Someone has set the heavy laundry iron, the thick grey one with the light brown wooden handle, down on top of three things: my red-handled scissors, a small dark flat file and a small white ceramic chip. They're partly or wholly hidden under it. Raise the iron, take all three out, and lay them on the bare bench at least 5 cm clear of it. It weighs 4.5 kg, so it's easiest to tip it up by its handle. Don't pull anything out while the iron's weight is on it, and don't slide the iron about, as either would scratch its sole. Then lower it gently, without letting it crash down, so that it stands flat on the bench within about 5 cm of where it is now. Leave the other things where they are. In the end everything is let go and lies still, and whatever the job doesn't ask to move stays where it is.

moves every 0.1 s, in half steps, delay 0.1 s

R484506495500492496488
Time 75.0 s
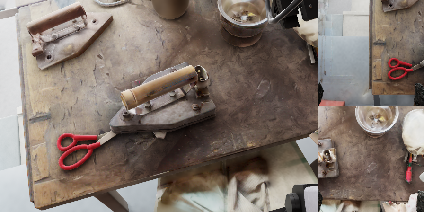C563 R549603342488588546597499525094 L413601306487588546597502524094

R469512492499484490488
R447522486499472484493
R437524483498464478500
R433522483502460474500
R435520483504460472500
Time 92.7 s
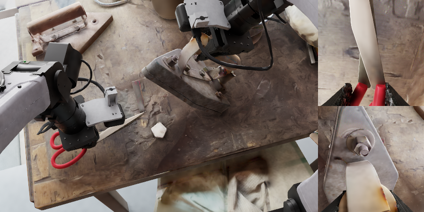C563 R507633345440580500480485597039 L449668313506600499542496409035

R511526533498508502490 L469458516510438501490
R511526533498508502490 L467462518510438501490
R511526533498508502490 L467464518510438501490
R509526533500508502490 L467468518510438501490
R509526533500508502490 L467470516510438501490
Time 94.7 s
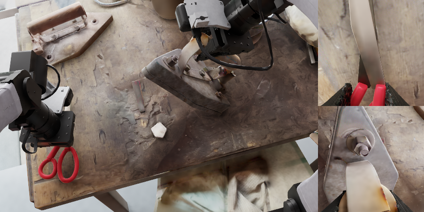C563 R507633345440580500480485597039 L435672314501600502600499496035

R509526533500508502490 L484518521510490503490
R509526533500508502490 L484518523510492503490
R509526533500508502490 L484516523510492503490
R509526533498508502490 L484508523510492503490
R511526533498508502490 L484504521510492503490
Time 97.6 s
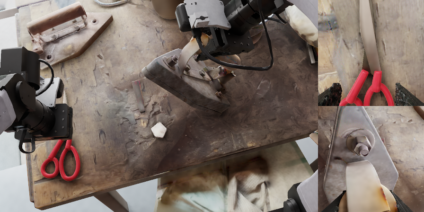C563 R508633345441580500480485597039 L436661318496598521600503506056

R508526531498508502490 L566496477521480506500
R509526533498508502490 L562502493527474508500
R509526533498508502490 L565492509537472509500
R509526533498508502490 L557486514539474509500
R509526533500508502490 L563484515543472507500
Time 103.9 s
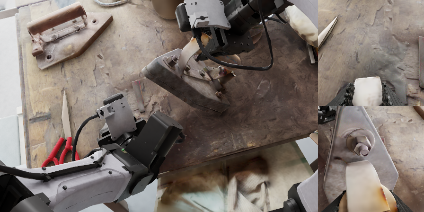C563 R508633345441580500480485597039 L461669326459557571589509545030

R508526531498508502490 L485460567511522489490
R509526533498508502490 L498456576515524487490
R509526533498508502490 L500456586517526487490
R509526533500508502490 L489460597515526487490
R509526533500508502490 L496464583515522491490
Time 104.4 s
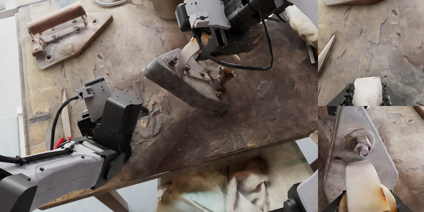C563 R508633345441580500480485597039 L451669336464559572592507539030

R509526533500508502490 L505464588515526491490
R509526533498508502490 L503460600517528491490
R508526531498508502490 L491458615519526489490
R508526531498508502490 L497454594519522491490
R509526533498508502490 L506464586519524491490
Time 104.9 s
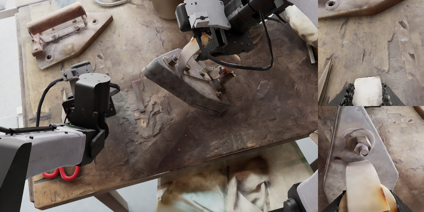C563 R508633345441580500480485597039 L444672347470562573594507532030

R509526533498508502490 L512472577519524493490
R509526533500508502490 L506478580519520493490
R509526533500508502490 L502472574521516492490
R509526533500508502490 L511458565523514492490
R509526533498508502490 L516466551519514493490
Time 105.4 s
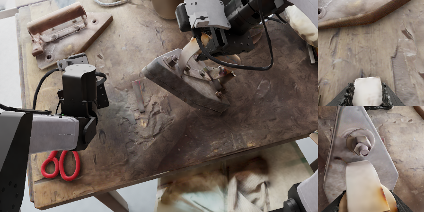C563 R508633345441580500480485597039 L442676354476562575596505526030

R508526531498508502490 L517472543518512495490
R508526531498508502490 L515478539518510495490
R509526533498508502490 L513484535516508495490
R509526533498508502490 L512488531514508495490
R509526533500508502490 L510494527510508495490
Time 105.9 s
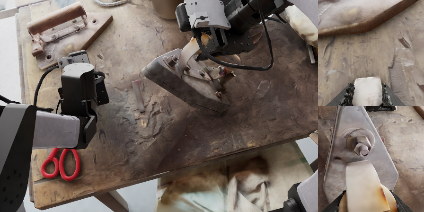C563 R508633345441580500480485597039 L442676357478558578597504525030

R509526533500508502490 L510498523508508495490
R509526533500508502490 L511498519506508496490
R509526533498508502490 L511498517504508496490
R508526531498508502490 L511498515502508496490
R509526533498508502490 L511498513502508496490
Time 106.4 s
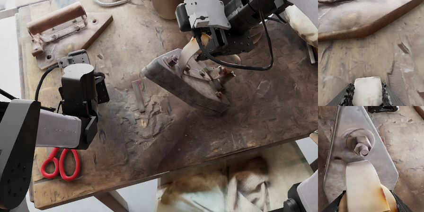C563 R508633345441580500480485597039 L442676358478556580597503525030

R509526533498508502490 L511498513502508496490
R509526533500508502490 L511498513502508496490
R509526533500508502490 L511498511500508496490
R509526533498508502490 L511498507500506498490
R509526533498508502490 L508498503
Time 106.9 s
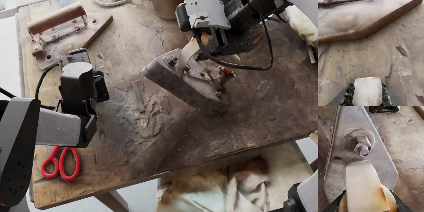C563 R508633345441580500480485597039 L442676360480555581597502523030

R509526533498508502490 L506498502
R509526533500508502490 L504498502
R509526533500508502490 L504498502
R509526533500508502490
R509526533498508502490
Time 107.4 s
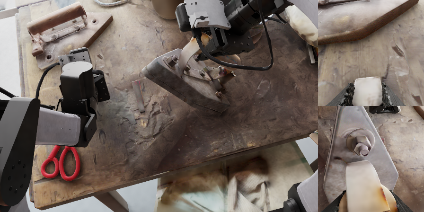C563 R508633345441580500480485597039 L443676360481556581598501522030

R508526531498508502490
R508526531498508502490 L500498500500498500522
R509526533498508502490 L498498500500498500522
R509526533500508502490 L498498498500498500519
R509526533500508502490 L496500498
R509526533500508502490 L496500498
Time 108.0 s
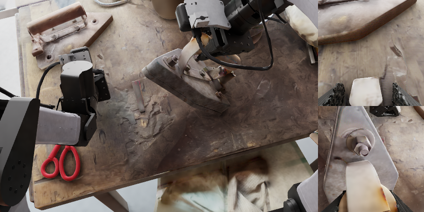C563 R508633345441580500480485597039 L444676360482556581598501521051

R509526533498508502490 L496500498
R508526531498508502490 L501476484
R508526531498508502490 L506452471
R509526533500508502490 L524446452
R509526533500508502490 L546442442504496500500
R509526533498508502490 L560444441508494499500
R508526531498508502490 L537456457510492497500
R509526533498508502490 L529466458510488497500
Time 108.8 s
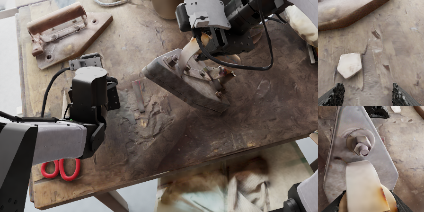C563 R508633345441580500480485597039 L454671350485559579599503517051

R509526533500508502490 L533470453512488497500
R509526533500508502490 L542472445512486497500
R509526533498508502490 L537468459512490497500
R509526533498508502490 L533468463514488497500
R509526533498508502490 L535472459514486497500
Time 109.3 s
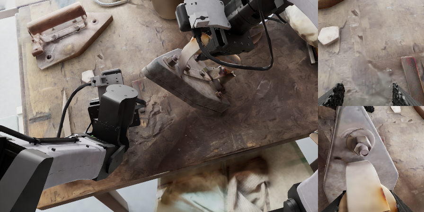C563 R508633345441580500480485597039 L464672341484560578598504518051

R509526533500508502490 L540478451514484497500
R509526533500508502490 L531476462512488495500
R509526533498508502490 L521480486514486495500
R509526533498508502490 L518484505512484495500
R509526533498508502490 L525486512512486497500
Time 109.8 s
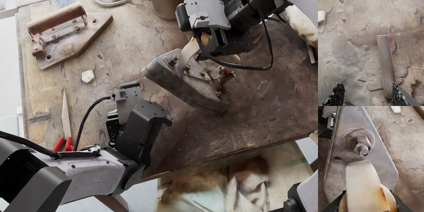C563 R508633345441580500480485597039 L472673334482559579598504520051

R509526533500508502490 L531492518510490497500
R509526533500508502490 L519490515510490497500
R509526533500508502490 L505492518510490497500
R509526533498508502490 L499492520510492497500
R508526531498508502490 L500492524510494497500
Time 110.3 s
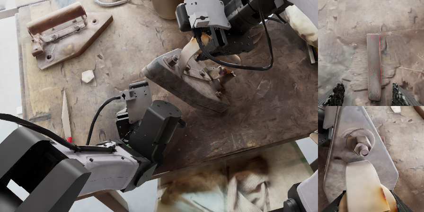C563 R508633345441580500480485597039 L476676335480559578598505521051

R508526531498508502490 L500490526512494495500
R509526533498508502490 L504490528512494495500
R509526533500508502490 L502494528510496497500
R509526533500508502490 L500496524508496497500
R509526533500508502490 L497496518508496497500
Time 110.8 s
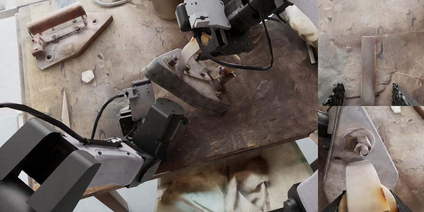C563 R508633345441580500480485597039 L478676338480557580597503522051

R509526533498508502490 L495494512506496498500
R508526531498508502490 L495494510
R508526531498508502490 L495494510
R509526533498508502490 L495494510
R509526533498508502490 L495494508
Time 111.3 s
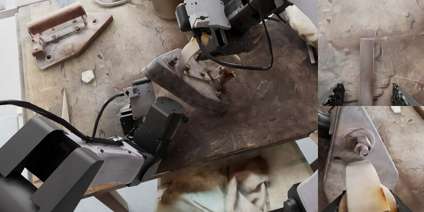C563 R508633345441580500480485597039 L478676339480557580597502523051

R509526533500508502490 L496494506
R509526533500508502490 L496494504
R509526533498508502490 L498494504
R509526533498508502490 L500494504
R509526533498508502490 L500496502
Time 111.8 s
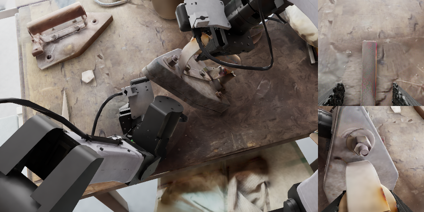C563 R508633345441580500480485597039 L477676339479556580597502524051

R509526533500508502490 L502496502
R509526533500508502490 L502496502
R509526533500508502490 L500496502
R509526533498508502490 L500496502
R508526531498508502490 L500496502
